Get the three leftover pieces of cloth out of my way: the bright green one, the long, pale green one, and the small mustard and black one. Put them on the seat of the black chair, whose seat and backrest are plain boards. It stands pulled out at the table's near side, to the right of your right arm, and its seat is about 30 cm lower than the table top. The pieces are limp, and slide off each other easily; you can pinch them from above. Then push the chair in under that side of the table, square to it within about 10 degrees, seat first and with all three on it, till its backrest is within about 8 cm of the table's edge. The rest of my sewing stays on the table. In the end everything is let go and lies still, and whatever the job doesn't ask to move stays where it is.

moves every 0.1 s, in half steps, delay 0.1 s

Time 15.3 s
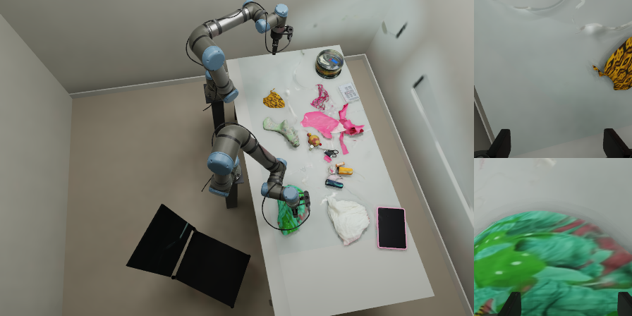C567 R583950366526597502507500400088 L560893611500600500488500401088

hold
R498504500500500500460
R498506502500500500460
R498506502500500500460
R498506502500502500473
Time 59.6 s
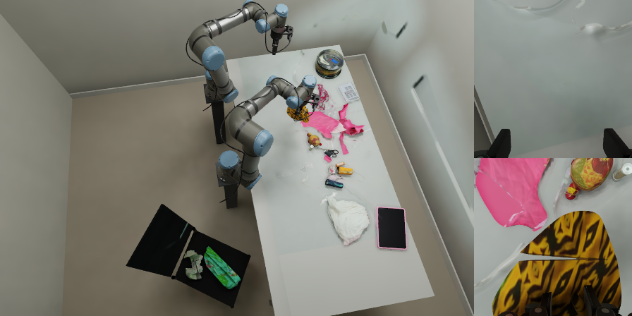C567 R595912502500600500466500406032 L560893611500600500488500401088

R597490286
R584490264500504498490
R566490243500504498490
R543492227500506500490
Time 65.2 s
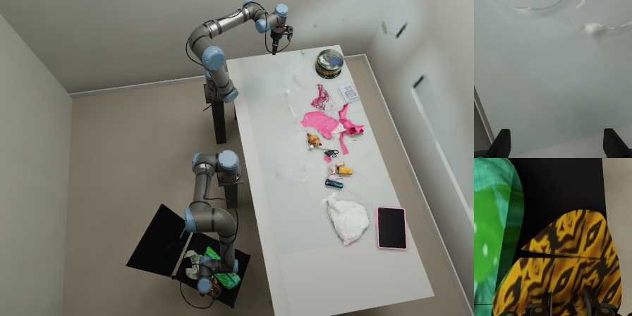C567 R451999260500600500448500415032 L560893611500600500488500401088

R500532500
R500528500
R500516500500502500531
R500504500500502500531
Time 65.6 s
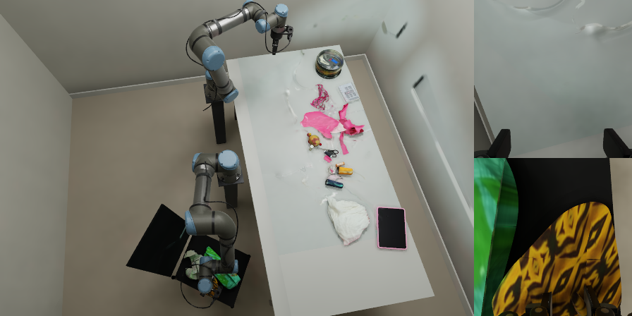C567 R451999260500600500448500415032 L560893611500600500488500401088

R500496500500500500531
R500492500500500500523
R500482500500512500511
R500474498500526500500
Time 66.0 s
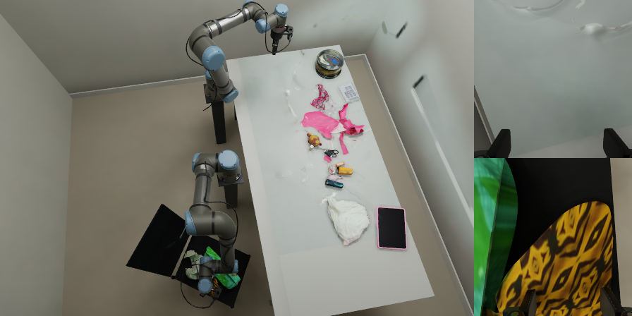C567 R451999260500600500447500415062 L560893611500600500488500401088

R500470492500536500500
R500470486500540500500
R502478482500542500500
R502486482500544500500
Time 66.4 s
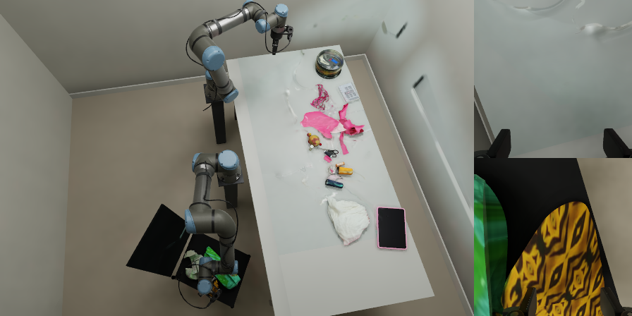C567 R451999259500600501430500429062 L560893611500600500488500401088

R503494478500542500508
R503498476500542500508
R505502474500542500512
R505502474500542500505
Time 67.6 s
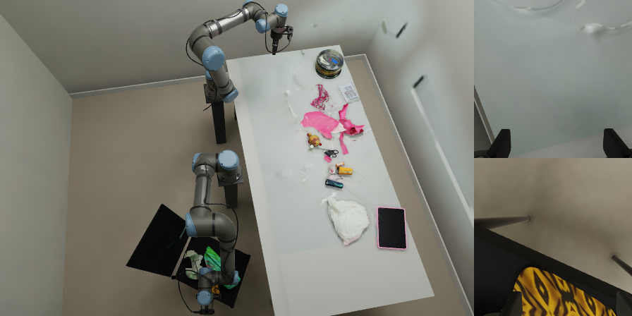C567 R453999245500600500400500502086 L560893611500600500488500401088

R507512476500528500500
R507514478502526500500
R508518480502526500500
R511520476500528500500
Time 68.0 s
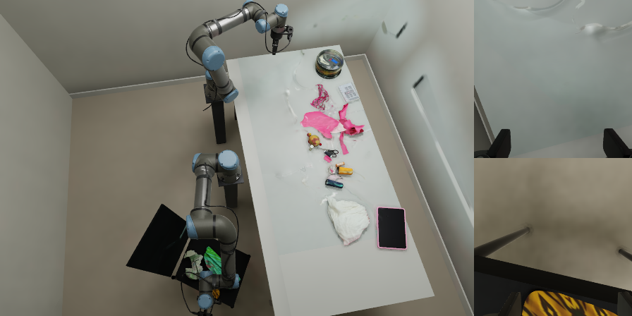C567 R454999240500600500402500521088 L560893611500600500488500401088

R508514486500518500500
R506514486500518500500
R506518488500518498500
R508522484500524498500
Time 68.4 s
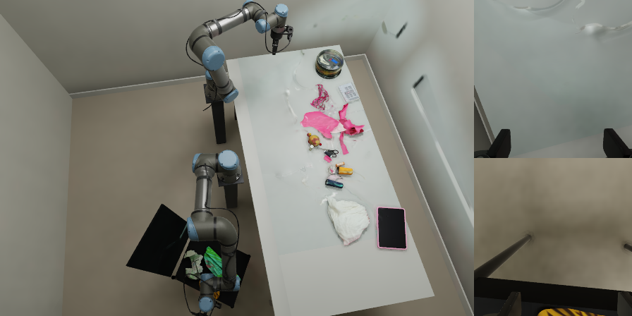C567 R455999237500600500406500534088 L560893611500600500488500401088

R506516488500518500500
R502516494500510500500
R502520502
R502520502
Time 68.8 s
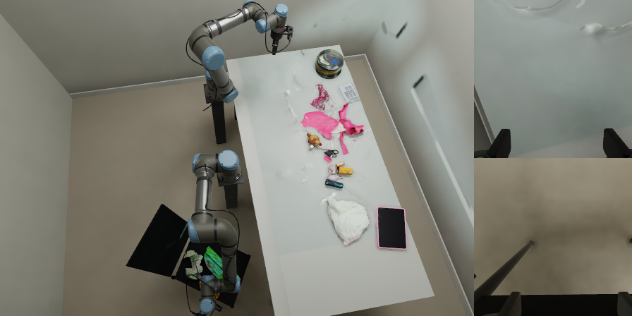C567 R456999235500600500410500543088 L560893611500600500488500401088

R502518502
R502516500
R502516500
R502514500
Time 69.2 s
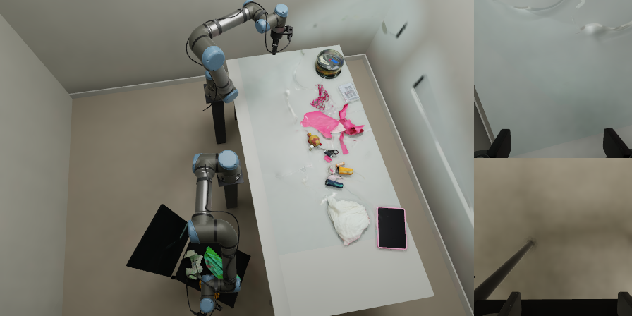C567 R456999235500600500410500543088 L560893611500600500488500401088

R502512500
R502510500
R502510500
R502508500
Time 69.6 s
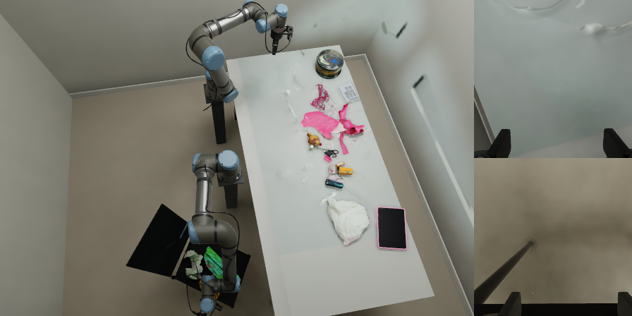C567 R456999235500600500410500543088 L560893611500600500488500401088

R502508500
R502506500
R504508502
R504506500
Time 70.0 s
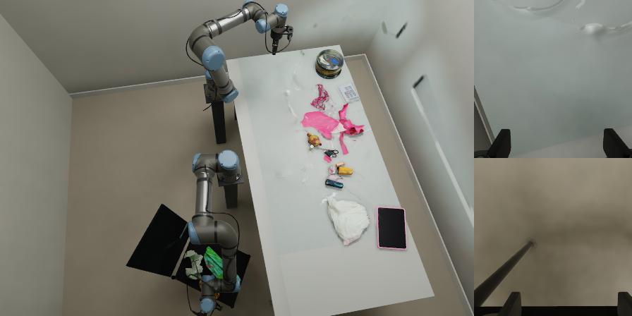C567 R456999235500600500410500543088 L560893611500600500488500401088

R502506500
R502506500
R502506502
R502506502
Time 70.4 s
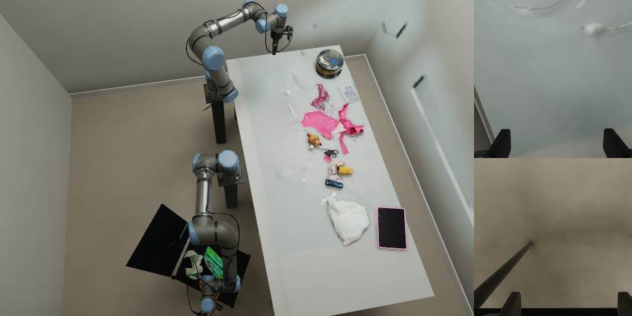C567 R456999235500600500410500543088 L560893611500600500488500401088

R502506500
R502506500
R502506500
R502506502
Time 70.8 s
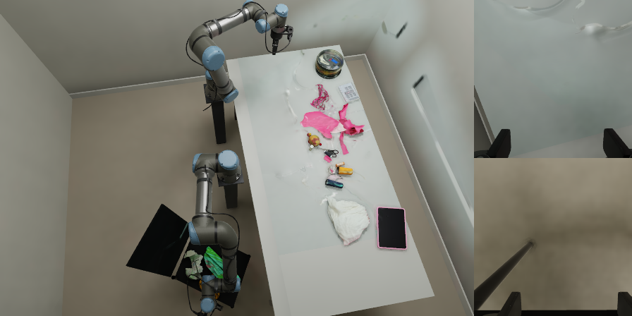C567 R456999235500600500410500543088 L560893611500600500488500401088

R502504500
hold
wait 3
R504502508
R508502516
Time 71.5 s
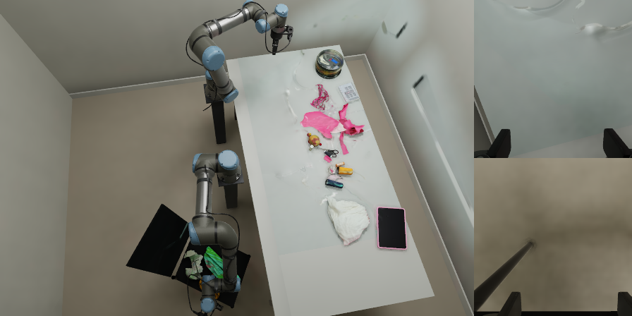C567 R457999235500600500410500543088 L560893611500600500488500401088

R508500518
R506494510
R504494506
R506494506
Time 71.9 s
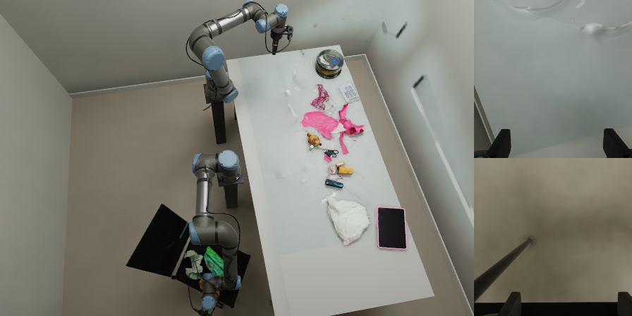C567 R458999238500600500410500543088 L560893611500600500488500401088

R508494504500498500500
R510494504
R512498508500496500500
R514498510
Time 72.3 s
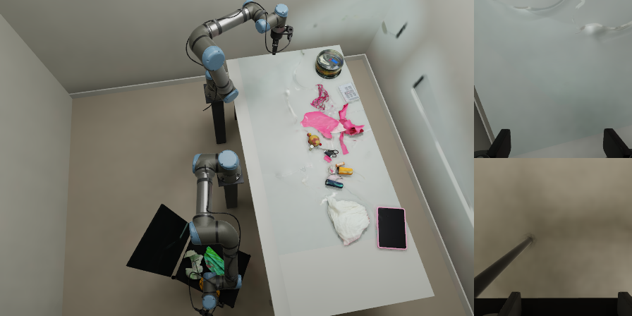C567 R459999239500600500410500543088 L560893611500600500488500401088

R520498514500494500500
R524498519502492500500
R527498523502492500500
R525498523500492500500
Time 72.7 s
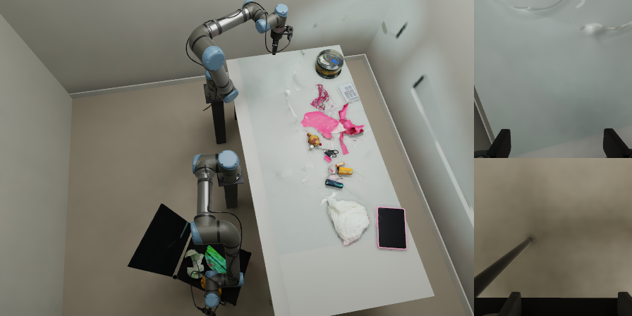C567 R462999242500600500408500539088 L560893611500600500488500401088

R527498523500492500500
R525498523500492500500
R525498523502492500500
R518498516
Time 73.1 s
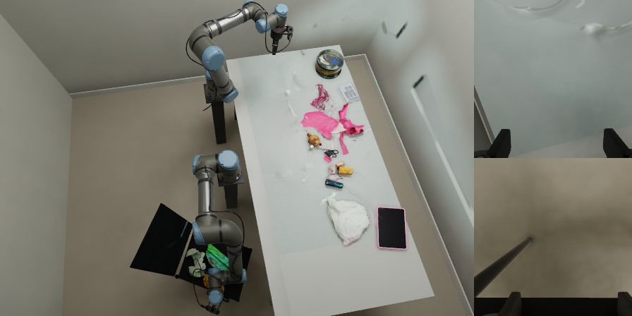C567 R467999246500600500406500535088 L560893611500600500488500401088

R518498516500494500500
R520498518500494500500
R525498527500492500500
R523498527500492500500
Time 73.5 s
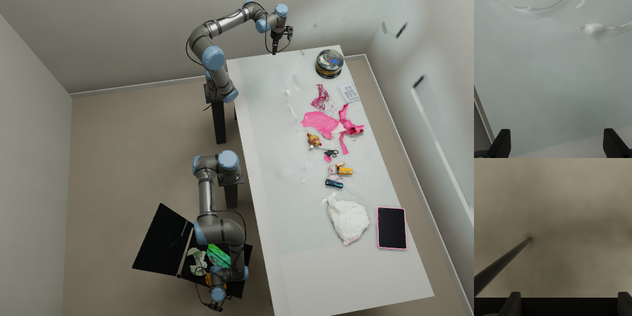C567 R471999249500600500405500531088 L560893611500600500488500401088

R521498527500492500500
R521498525502492500500
R523498525502492500500
R518498518500494500500
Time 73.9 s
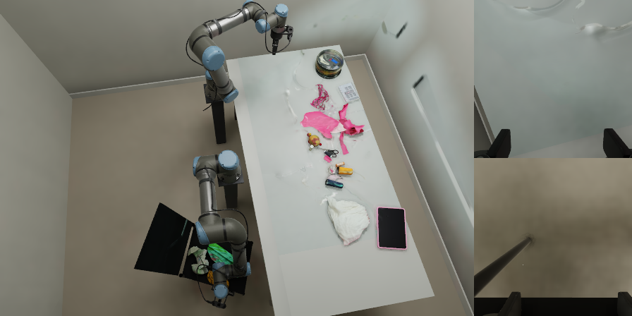C567 R475999253500600500404500526088 L560893611500600500488500401088

R516498518500494500500
R515498522500494500500
R519498528500492500500
R519498528500492500500
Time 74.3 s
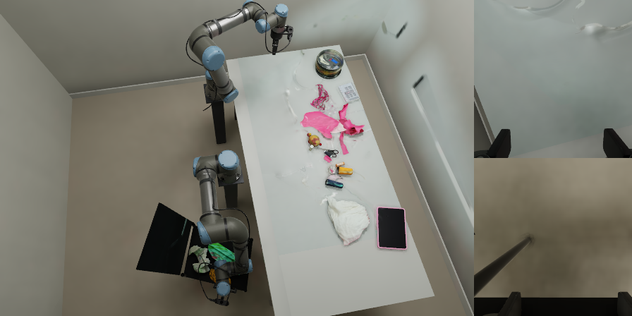C567 R478999257500600500403500522088 L560893611500600500488500401088

R519500528502492500500
R519500528502492500500
R519498528500492500500
R514498520
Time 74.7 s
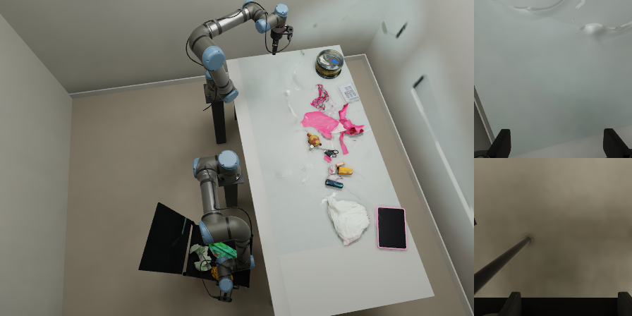C567 R482999261500600500402500518088 L560893611500600500488500401088

R506480500
R498462480
R496440480
R496432486
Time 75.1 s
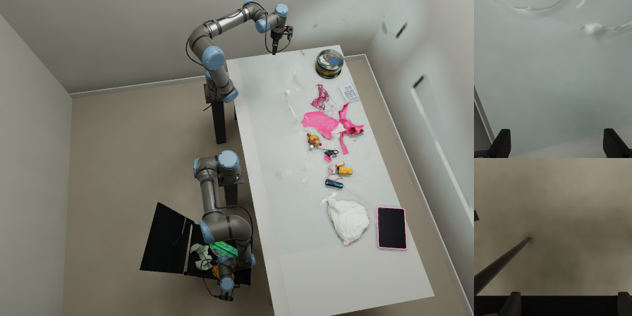C567 R483999262500600500401500516088 L560893611500600500488500401088

R488408502
R480388510
R468388517500488500500
R464402519500478500500
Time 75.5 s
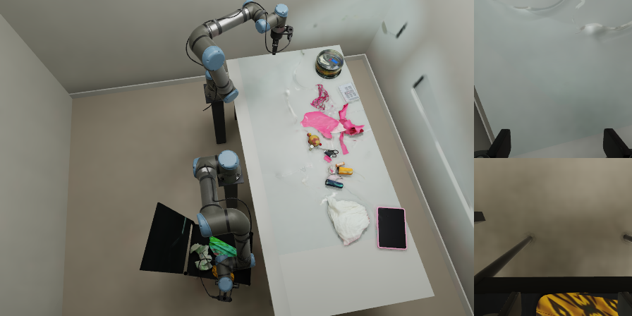C567 R480999262500600500401500515088 L560893611500600500488500401088

R449408525500470500500
R441398531500472500500
R435394534500472500500
R437394535498472500500
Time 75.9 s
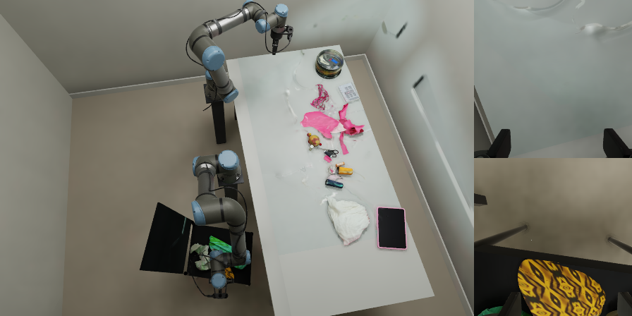C567 R471999267500600501400500498088 L560893611500600500488500401088

R435394532498472500500
R435394534500472500500
R435394534500472500500
R435396534500470500500
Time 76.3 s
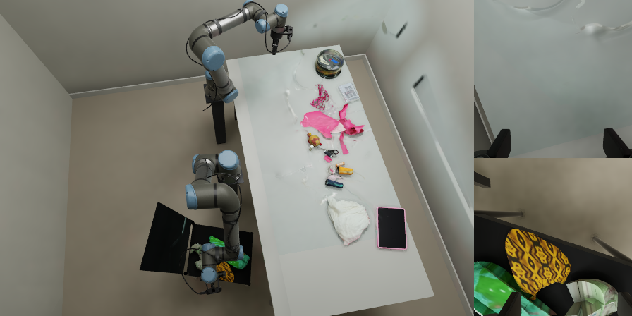C567 R460989273500600500402500480088 L560893611500600500488500401088

R435394534498472500500
R435396534500472500500
R437396537500472500500
R437396537500470500500
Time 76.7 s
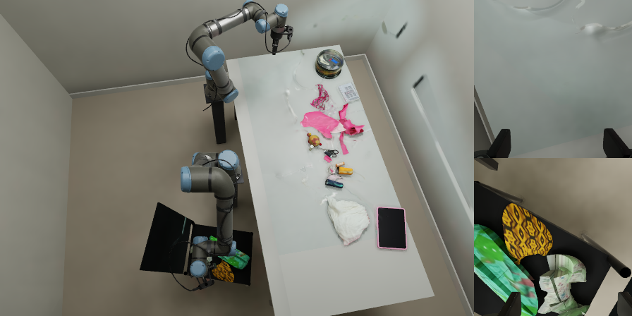C567 R448971280500600500407501462088 L560893611500600500488500401088

R437392533498472500500
R435394532498472500500
R435392532498472500500
R435394534500472502500
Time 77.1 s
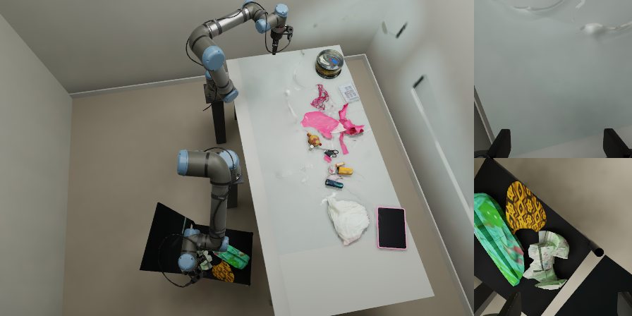C567 R437952286501600500416501446088 L560893611500600500488500401088

R435394534500472502500
R435394534500472500500
R435394534498472500500
R437394535498472500500
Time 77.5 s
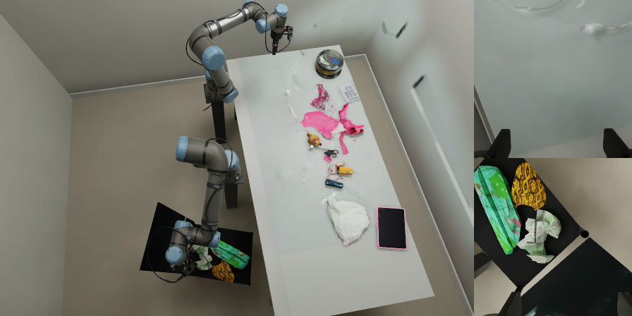C567 R425933293500600501427501432088 L560893611500600500488500401088

R437394535498472500500
R437394535500472500500
R437394535500472500500
R437394537500472500500
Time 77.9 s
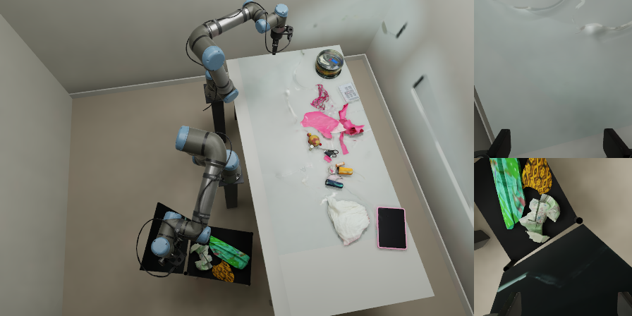C567 R413914299500600500441501420088 L560893611500600500488500401088

R435394536498472500500
R435394536498472500500
R435396534498472502500
R437396537500472502500
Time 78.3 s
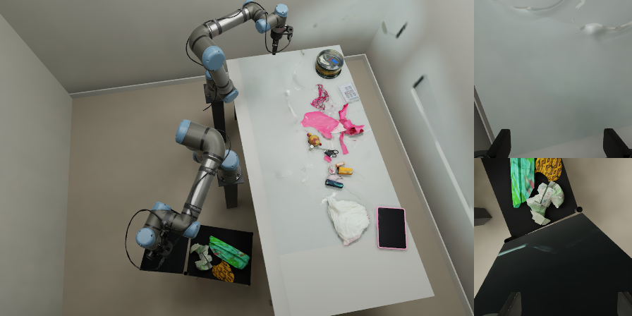C567 R402895305501600500456500410088 L560893611500600500488500401088

R459434523500482502500
R484470512500492500500
hold
hold
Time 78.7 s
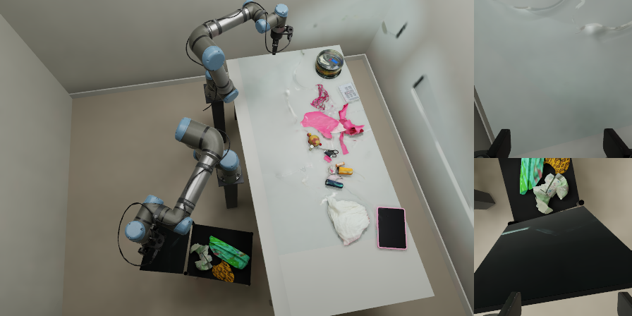C567 R395884309500600500465500406088 L560893611500600500488500401088

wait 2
R488510506500498500500
R460536519500490500500
R427568536500482500500
R409588552500476500500
R415586556500478500500
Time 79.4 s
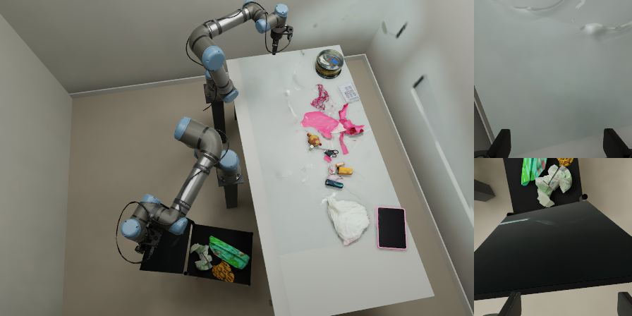C567 R387892313500600500473500404088 L560893611500600500488500401088

R441562543500484500500
R473530521500492500500
R494508506
hold
